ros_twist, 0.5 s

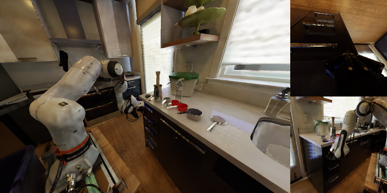R 612 142 -208, 54 2 -84, 13 99 10, 0. Camera 54 -466 379, 64 65 -41, 69 -72 -7

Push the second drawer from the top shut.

twist: {linear: {x: -0.163, y: 0.050, z: 0.089}, angular: {x: 0.00, y: 0.00, z: 0.00}}
gripper: {position: 0.040}
